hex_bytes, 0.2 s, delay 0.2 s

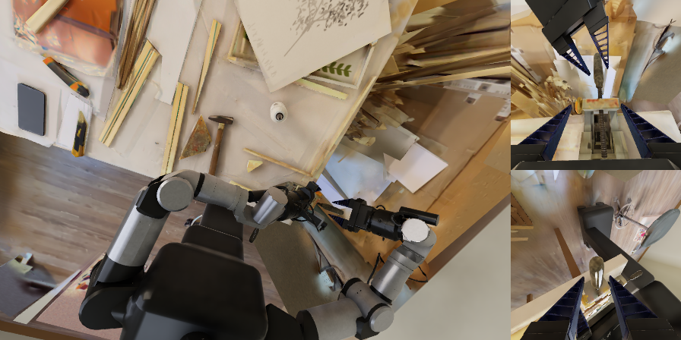R 307 731 -498, -58 78 -22, -35 -49 -80, 48. L 225 732 -457, 70 63 -32, -42 0 -91, 97. Camera 769, 1 91 -41, 100 -1 0

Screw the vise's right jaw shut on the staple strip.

86387F6E5A2D6E26A688180A7FE6D88067FA7FC0C8
